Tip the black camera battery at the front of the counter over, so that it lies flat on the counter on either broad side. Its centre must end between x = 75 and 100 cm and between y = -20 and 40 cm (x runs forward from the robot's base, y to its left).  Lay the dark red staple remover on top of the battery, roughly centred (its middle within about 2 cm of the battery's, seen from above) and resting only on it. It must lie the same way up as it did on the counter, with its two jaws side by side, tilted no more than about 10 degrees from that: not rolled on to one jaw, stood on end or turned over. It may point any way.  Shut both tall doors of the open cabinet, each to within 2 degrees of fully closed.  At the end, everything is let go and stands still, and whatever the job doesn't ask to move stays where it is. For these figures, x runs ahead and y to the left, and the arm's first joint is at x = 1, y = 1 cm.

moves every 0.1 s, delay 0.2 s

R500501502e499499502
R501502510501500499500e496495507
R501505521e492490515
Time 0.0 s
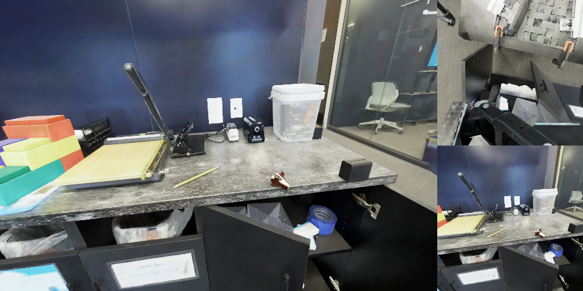C522 R583469260507600501404507472089e585408140

R503510535503499498500e487483526
R505515549503498497500e482477538
R507521561503497496500e477473551
R509528571503496496500e476470564
R510534580504495497500e478470576
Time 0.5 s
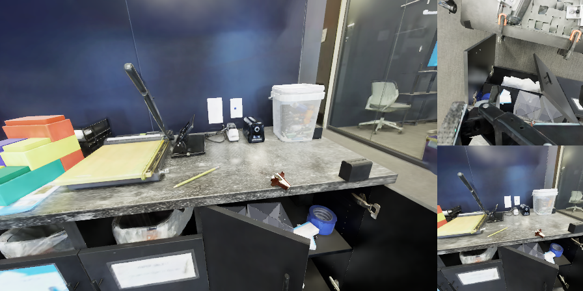C522 R583473271508599506405510471089e583404148

R511541587504494498500e482472586
R511549591504494500500e488477596
R512558593504493501500e496483603
R512566593505493503500e505491608
R511573591506492505500e514500609
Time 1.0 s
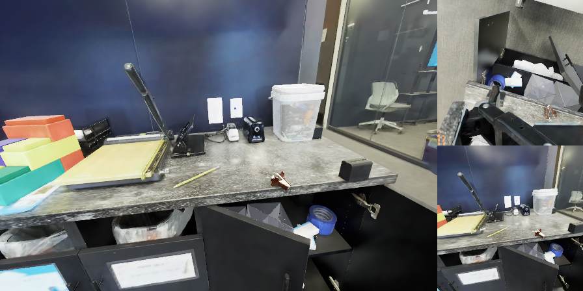C522 R588489299512598515407516466089e578397173

R510578587507493508500e524510608
R509581582509494510500e533519604
R510581576510496511500e540529599
R510579570512497512500e547537591
R509574564514499513500e553544581
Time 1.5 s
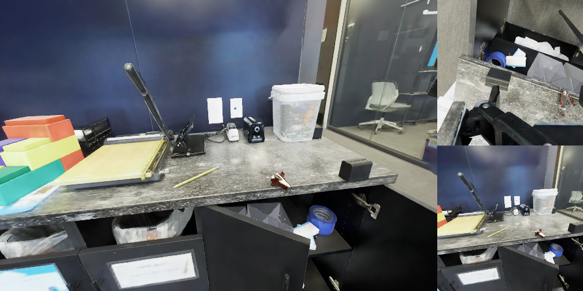C522 R592518327503596526409514461089e585399208

R509568559515501514500e556549571
R509561552515503513500e557553560
R510553546515505513500e556554550
R511545541515506512500e553554540
R513537536515507510500e549552531
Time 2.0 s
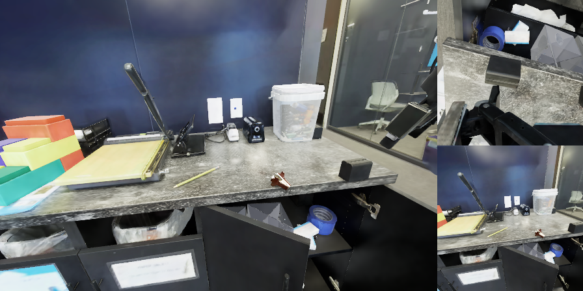C522 R596545344490590542406506465089e602413232

R513529531513507509500e543548524
R512522525512507507500e536541517
R509515521509506507500e529533511
R505507517507504505500e520524507
R503501514505502503500e513515503
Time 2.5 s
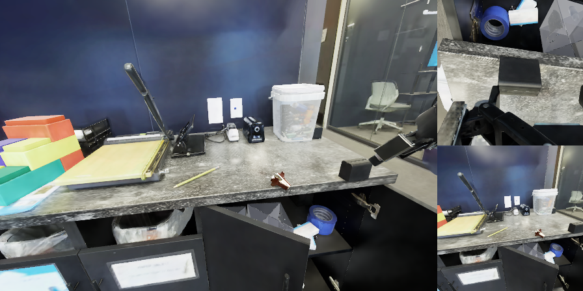C522 R601558351486582556403501475089e616427242

R503497511504501501500
R502496509
R502496508
R501496507
R502498505
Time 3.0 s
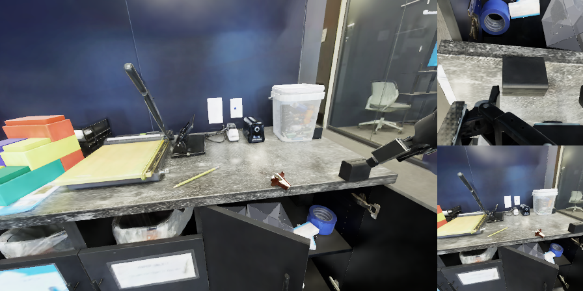C522 R601559353485580559403499477089e619432243

R502499503
R502501501
R501501500
hold
hold
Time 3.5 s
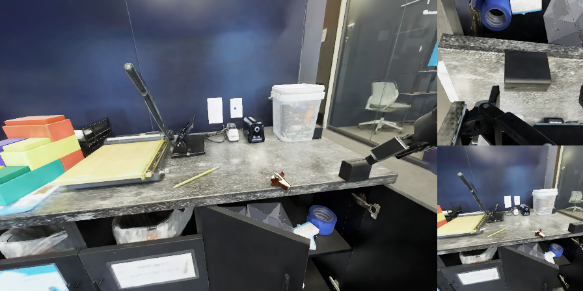C522 R602558355485579560403500476089e620433243

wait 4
R500508508504503501500
R500516516508505502500
R499524521509505502500
R496530525508504502500
R495531526505502501500
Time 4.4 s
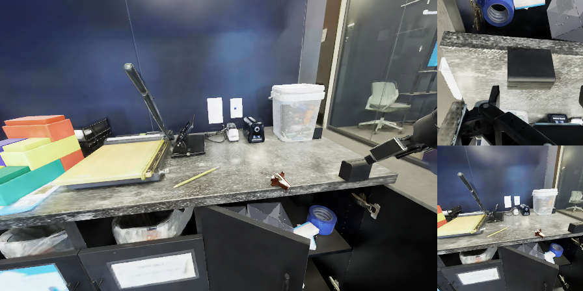C522 R603560357487575565402500480089e621437245

R495529527503501500500
R497526528
R498524527
R498522524
R498521521
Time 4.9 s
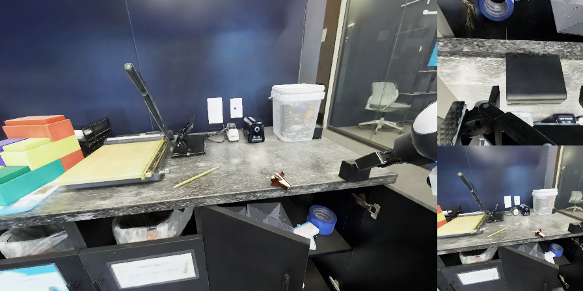C522 R601569365487572568402499482089e622449251

R499516515
R500511509
R501507505
R501505503
R500504502
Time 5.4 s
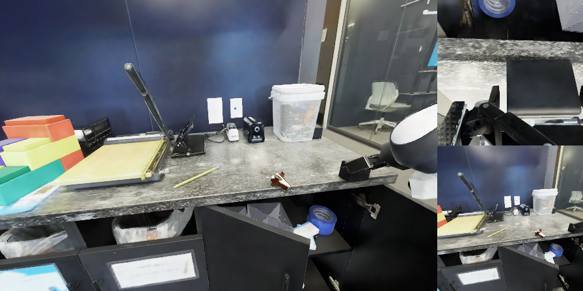C522 R600573369487571569401499483089e621455254

R499504501
R499504501
R499503500
hold
hold
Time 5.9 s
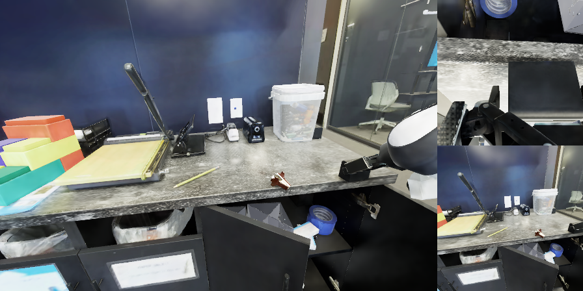C522 R600574370488572569402501482089e620456255

hold
hold
hold
R499498499
R499498499
R499498499
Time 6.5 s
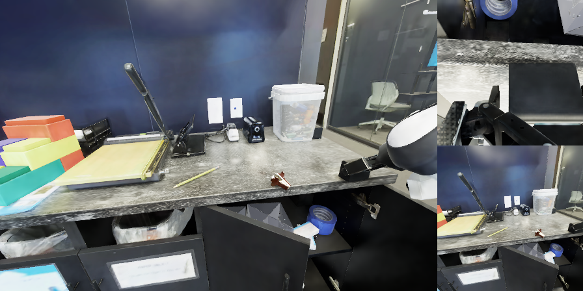C522 R600575370488572568402500482089e619456255

R499498499
R499498499500500500460
R499498499500500500460
R499498499500500500460
R500498499500500500460
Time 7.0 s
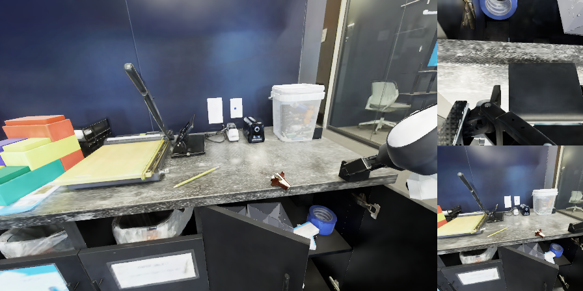C522 R600575370488572568402500482076e619456255

R500499499500500500460
R500499499500500500460
R500493501492500499460
R499487502484500497490
R499486505475500495490
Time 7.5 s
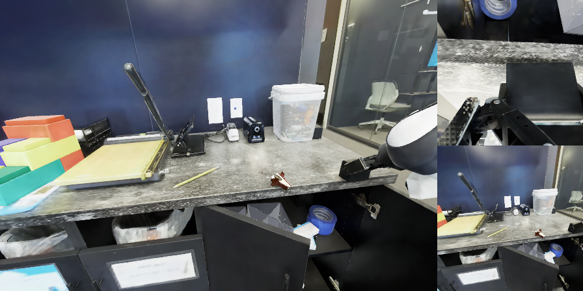C522 R600575370488573568402500482073e615453256

R498485508470500494490
R497487511469501493490
R497490514469501493490
R499500515469500492490
R502510515469500492490
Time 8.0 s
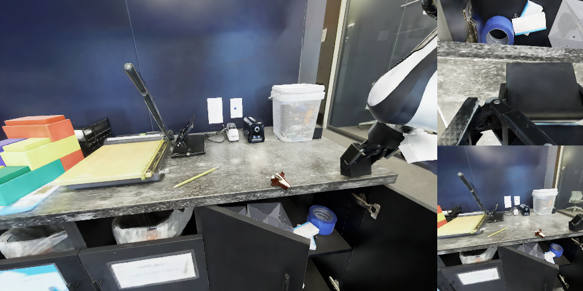C522 R599569370492594534402498482073e597442258

R505519517473499492490
R508526519477498493490
R509530519486498495490
R509529517493498496490
R508526514497498497490
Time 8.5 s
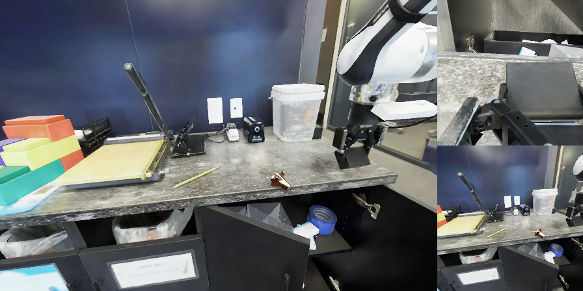C522 R597566371498600499401498484073e587449263

R507521510499498497490
R506516508
R505514506
R504511506
R503507506
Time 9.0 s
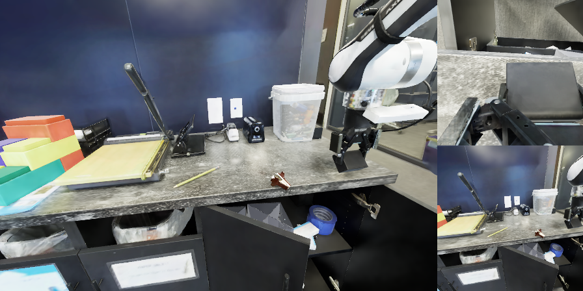C522 R599571373500600496401499483073e586459266

R502502506
R501498504
R501498502
hold
hold
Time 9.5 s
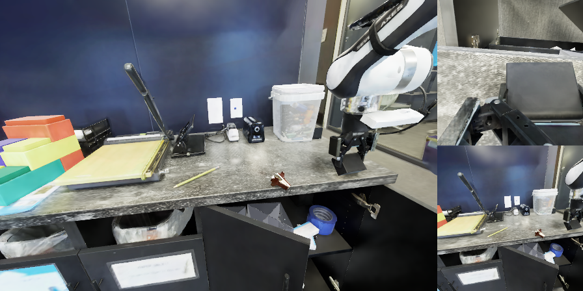C522 R599573375501600497402501482073e587462266

R499499498
R498500498
R498500498
R498500498
R498500498
R498500498
R498500498
R499500498
R500499498
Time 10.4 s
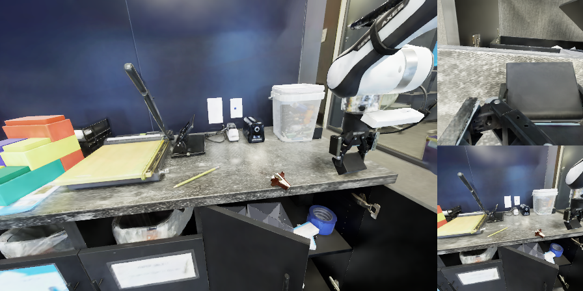C522 R599573375501600497402501482073e587463266

hold
hold
R500498499500500501517
R500498499500500501517
R500498499500500500517
R500499499500500500510
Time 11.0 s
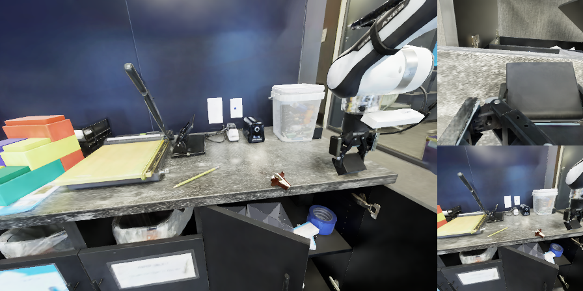C522 R599573375501600497402500483079e587462266

R499501498
R499503497
R499504498
R500503499
hold
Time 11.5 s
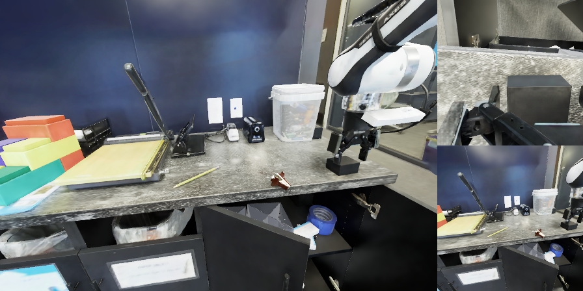C522 R599573375501600496402500483089e587462266

hold
R500500502
R500500502
R500500502
R500487500
R501475498
R494460493501498500500
R486451488501496501500
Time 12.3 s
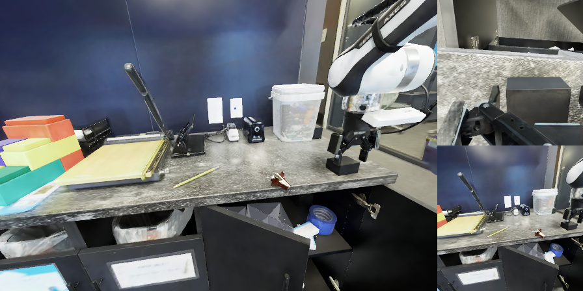C522 R599571375501600497402500483089e587459265

R460461483503489502500
R438476480506483503500
R421492477507480504500
R415502474508478504500
R417505474509478503500
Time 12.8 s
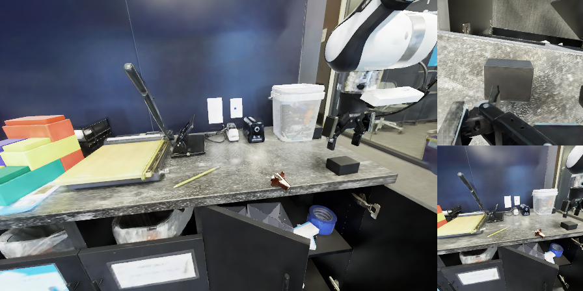C522 R584558373497600503405498470089e583446262

R421504476509478503500
R429503479509479503500
R435502482509480503500
R454511487507484503500
R469520491505489502500
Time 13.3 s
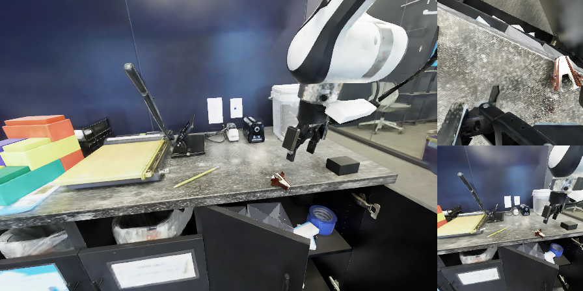C522 R550561366490599512417498444089e576438258

R488523497503494501500
R499523502502497500500
R504518506
R504513508
R504508509
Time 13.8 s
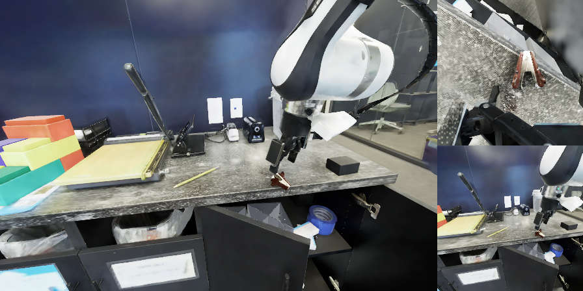C522 R541566362487598514423499436089e574437258

R504506509
R504506509
R504506509
R504506508
R504505508
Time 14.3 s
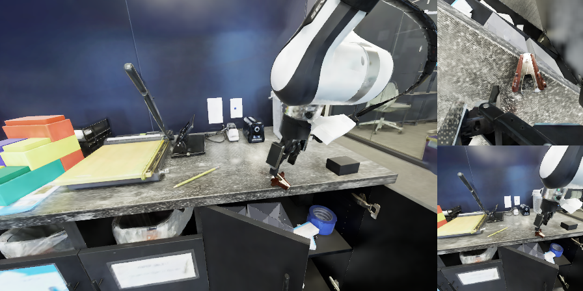C522 R541567362487598515423499436089e574439258

R503503507
R501501505
R500500503
hold
hold
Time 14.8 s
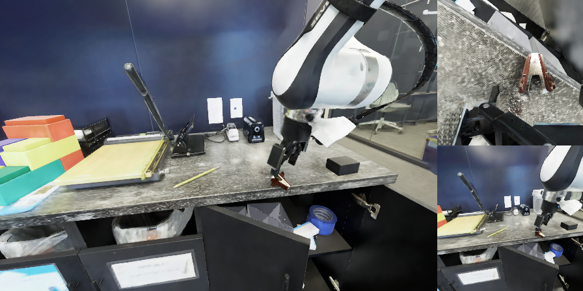C522 R542568364487598516423500436089e574440259

R499499498
R499499498
R499499498
R499499498
R499499498
R500499498
R500499498
R501500498
R501500498
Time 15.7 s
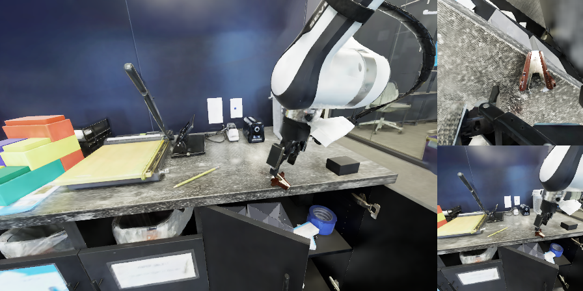C522 R541568364486598516423500436089e574441259

R498506501500494500486
R496513503500488500486
R495520504500489500488
R494526506499493501500
R494525507499497501500
R494522507
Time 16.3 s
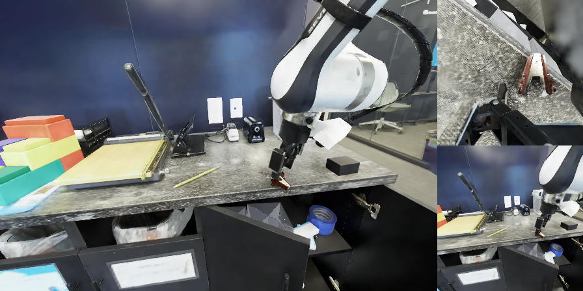C522 R541572364487598515429501429074e574443260

R495514507
R495507506
R495503506
R495501505
R495501504
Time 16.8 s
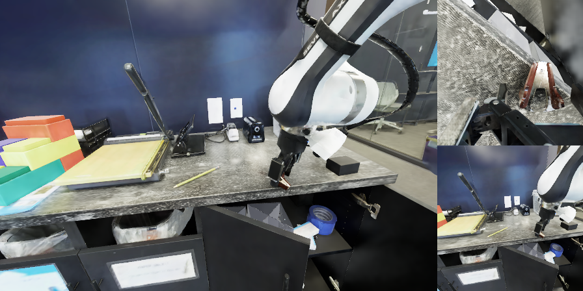C522 R541577365487598514430501429074e574448262

R495502503
R497502502
R499502501
hold
hold
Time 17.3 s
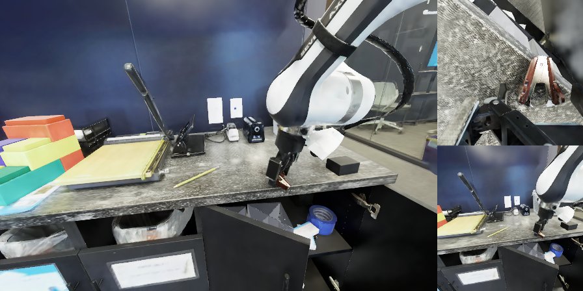C522 R539577366486598514430500428074e574448262

hold
hold
hold
hold
hold
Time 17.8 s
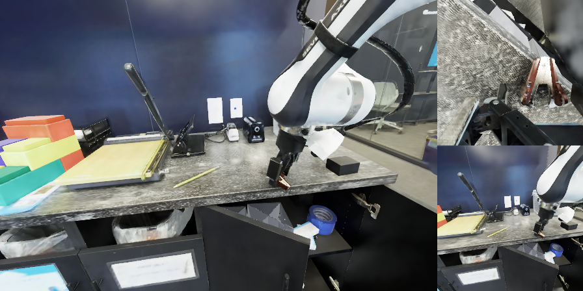C522 R540578366485598514430500429074e574449263

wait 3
R500500499500500500460
R500500499500500500460
R500500499500500500460
R500500499500500500460
R500500499500500500460
R500500499500500500460
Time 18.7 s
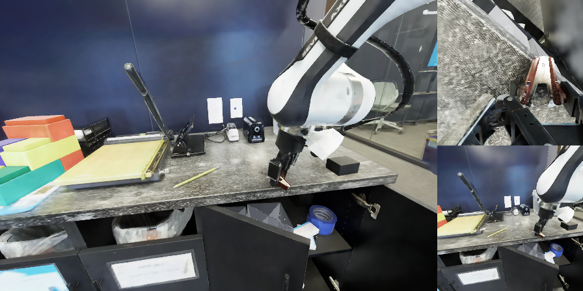C522 R540578366485598514430500429043e574449263

R500500498500500500467
R500501498500500500475
R500501498500500500475
R500501498500500500475
R500501498
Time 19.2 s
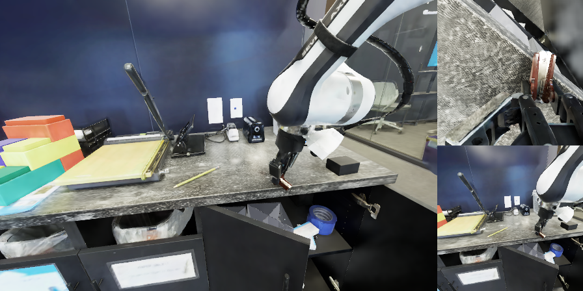C522 R540577366485598514430500428026e574449263

R500501498
R500501498
R500501498
R500501498
R500500498
R500500498
R501500498
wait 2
R501487499
R501473500
R506455503
R512438507
R537442513500510500490
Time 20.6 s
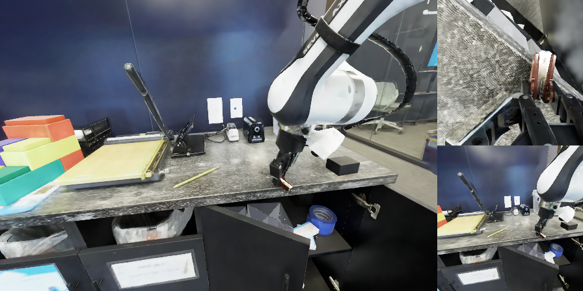C522 R540575366485598514430500428026e575446262

R559453518499519501490
R577470523499526501490
R586483526499529501490
R587490528499530501490
R583491532499530501490
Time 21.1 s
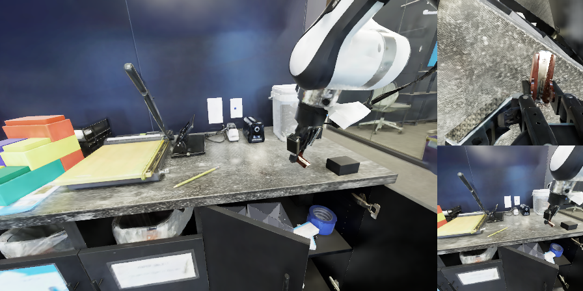C522 R561561371489598518418501443026e581439259

R573490535499529501490
R565492538500527501490
R549501536501522502490
R537509533501517502490
R520517526501512502490
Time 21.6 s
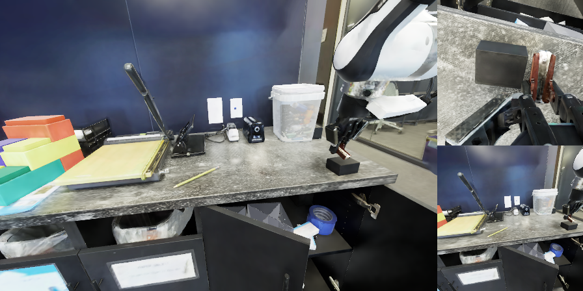C522 R592559378496598519404501472026e588442260

R508520522501508501490
R500517519501505501490
R498513519501504501490
R498505520502503501490
R498499520502503500490
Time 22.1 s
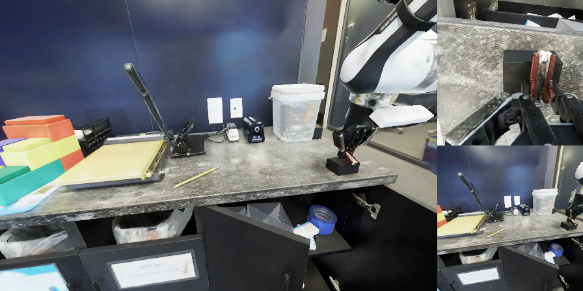C522 R597567379496598518402500480026e591448262

R498497518502503500490
R498497516502503500490
R498497515502503500490
R499497515501503500490
R499497514
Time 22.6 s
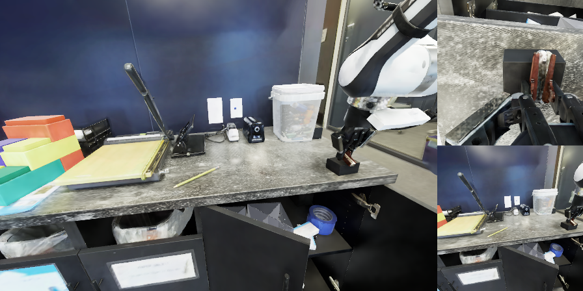C522 R597568381496598519402500480026e590451263

R500497513
R501497510
R501497507
R502497504
R502497502
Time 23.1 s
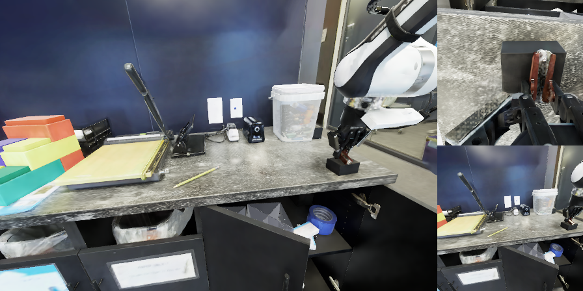C522 R596568384497598520402500482026e590453264

R502497501
R501497500
R501497500
R500497500
R500497500
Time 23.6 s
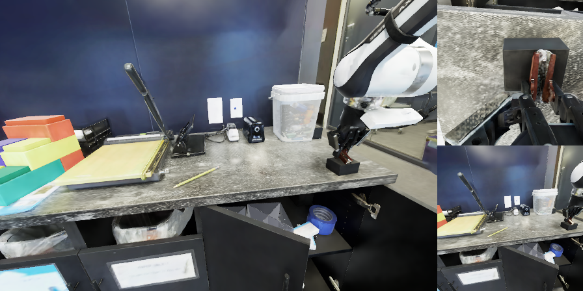C522 R597568385497598520402500483026e590454264

R500497500
R500497500
R500497499
R500498499
R500498499
R500498499
R500498499
R500498498500500501540
R500498498500500501540
R500498498500500500540
R500499498500500500540
R500499498500499500532
R500500498500499500523
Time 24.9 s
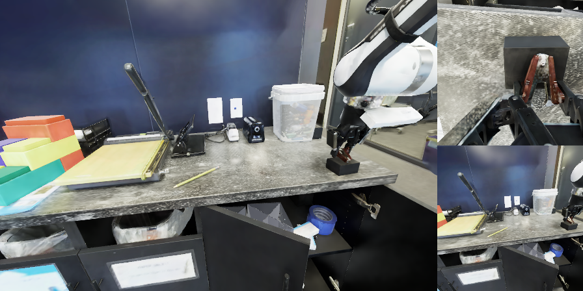C522 R597567385497598520402500483052e590454264

R500501497500499500514
R500501497500499500505
R500501497
hold
hold
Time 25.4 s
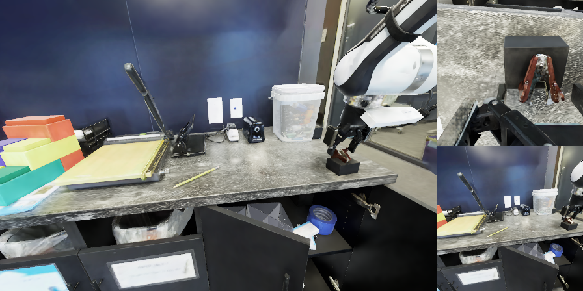C522 R597567384497598520402500482076e590454264

hold
hold
R499500502
R499500502
R499500502
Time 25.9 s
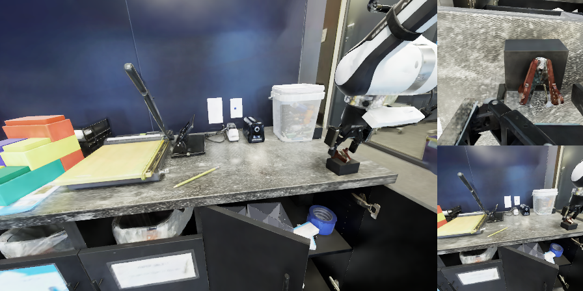C522 R597567384497598520402500482076e590453264

R499500502
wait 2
R501488498
R502475495
R505463490
R508456484499499500500
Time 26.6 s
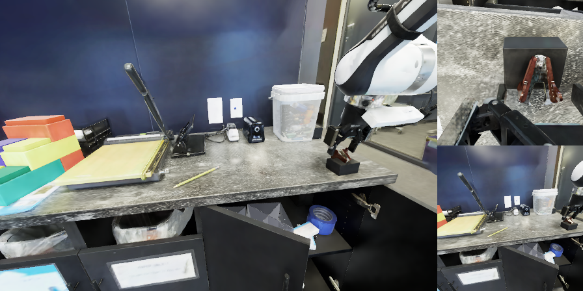C522 R597565384496598521402500482076e590451263

R518468475498489499500
R526484467496479497500
R536501461495472496500
R541512459494469496500
R542515459494467496500
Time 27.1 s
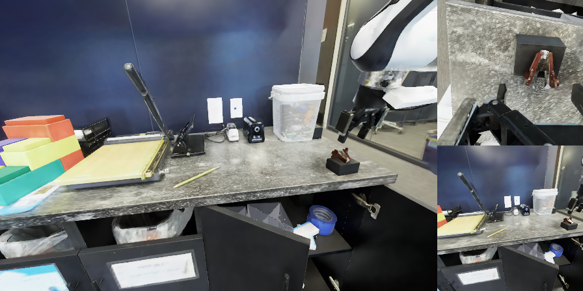C522 R604555379495598521406502466076e595441259

R542515461495467496500
R541514462495467495500
R540512463495467495500
R539512463495467495500
R540512463495467496500
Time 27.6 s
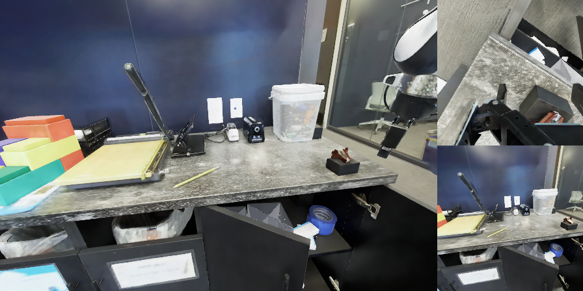C522 R621561365494599514429505430076e606439254

R541512463495466496500
R542512463495467496500
R542512464495467495500
R542513464495467495500
R541513465495467496500
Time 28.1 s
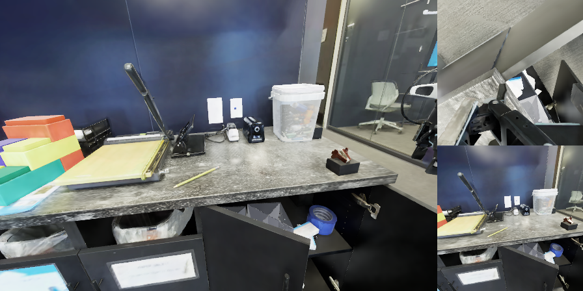C522 R637567352495600508465506406076e615438250

R541514466494467496500
R537519469495467496500
R532523473495468496500
R522538479496478497500
R515552485497488499500
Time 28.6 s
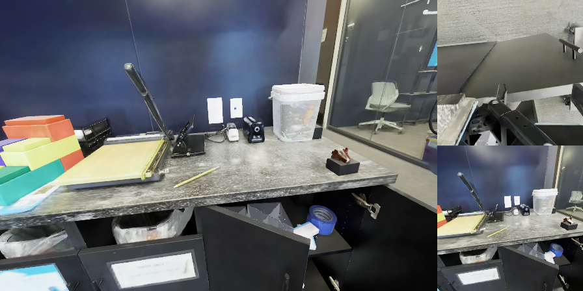C522 R651572340499600502509502400076e622440246

R505564493499495500500
R500571499
R492561501
R486549503
R484531504500502497500
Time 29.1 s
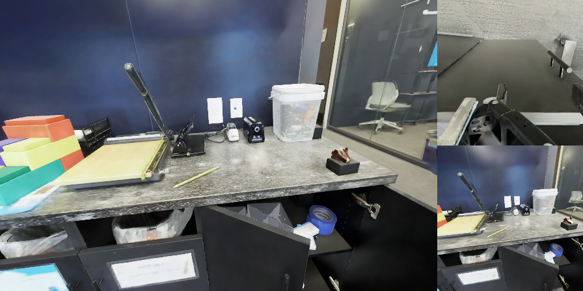C522 R650590333497600500520500402076e626446247

R483517504500504496500
R483509502499507496500
R484505498499508496500
R477504494499515496500
R470502492499522497500
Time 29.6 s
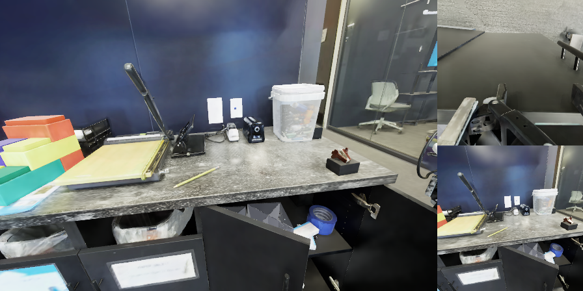C522 R641597334497600501518501402075e624451251

R461501493498528497500
R455500494498533498500
R451500499498535498500
R450500503498536498500
R452500508501535499500
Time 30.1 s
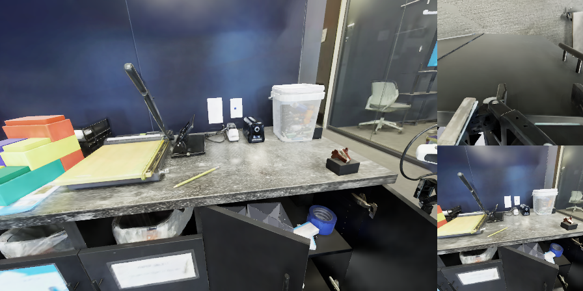C522 R627598332498600501487500401075e616448254

R455501512504535500500
R459502516508534501500
R463502518511534502500
R467502522512534503500
R469502525513534504500
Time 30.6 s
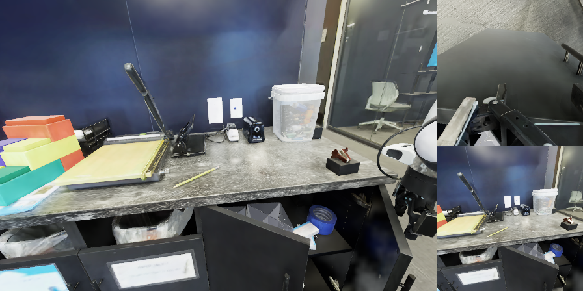C522 R609598337497600508448505415075e605447258

R472503530513533505500
R474505535513533506500
R476507540513532507500
R478509544514532508500
R482510547514531509500
